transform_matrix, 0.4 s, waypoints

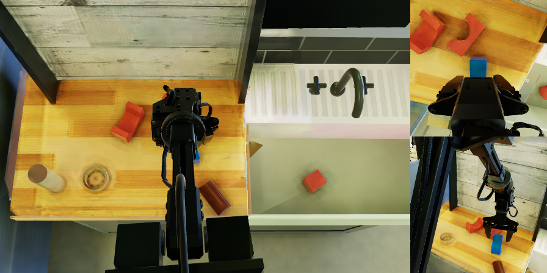R 353 28 145, 1 0 -100, 30 -95 0, 46. Camera 150 3 817, 30 -1 -95, 2 -100 1
matrix: 0.953 0.303 0.013 0.353 0.303 -0.953 0.005 0.028 0.014 -0.001 -1.000 0.145; gripper: 0.046

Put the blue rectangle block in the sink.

matrix: 0.947 0.320 -0.016 0.351 0.320 -0.947 0.007 0.028 -0.013 -0.012 -1.000 0.118
